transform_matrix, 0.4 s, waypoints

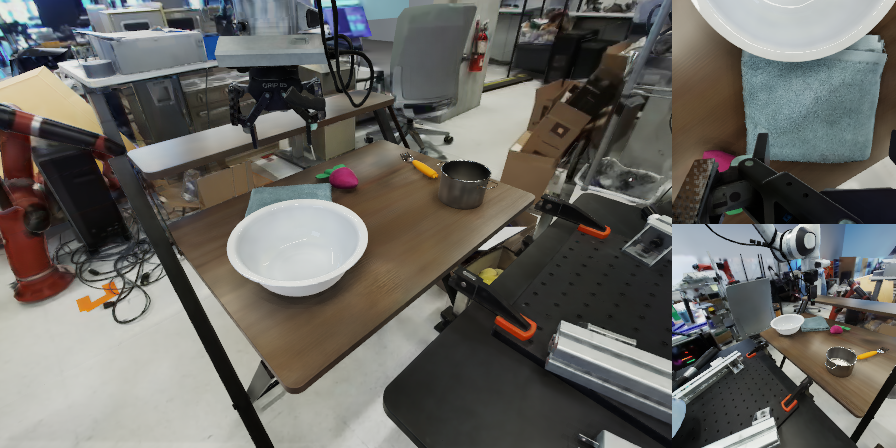R 692 178 152, 1 0 -100, 57 82 1, 86. Camera 205 456 380, 64 -50 -58, -64 -77 -3
matrix: -0.820 0.572 0.008 0.692 0.572 0.820 0.004 0.178 -0.005 0.008 -1.000 0.152; gripper: 0.086

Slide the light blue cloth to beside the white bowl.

matrix: -0.823 0.568 -0.003 0.684 0.568 0.823 -0.006 0.173 -0.001 -0.006 -1.000 0.159
